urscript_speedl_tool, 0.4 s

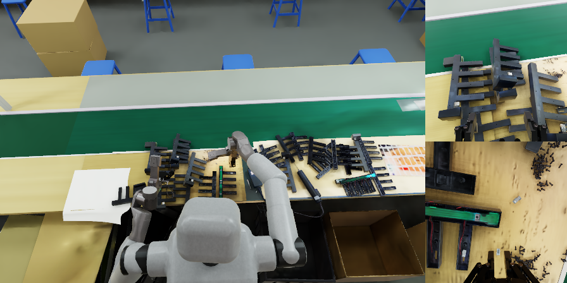R 82 1315 706, -7 100 5, -12 -5 99, 14. L -269 1157 591, 9 59 80, 99 1 -11, 70. Camera 1333, -2 83 55, 100 2 0

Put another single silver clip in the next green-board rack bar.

speedl(in_tool([-0.001, -0.004, 0.023, 0.00, -0.02, 0.00]), a=5) # right
rq_move(229) # right
speedl(in_tool([0.000, 0.000, 0.000, 0.00, 0.00, 0.00]), a=5) # left
rq_move(0) # left
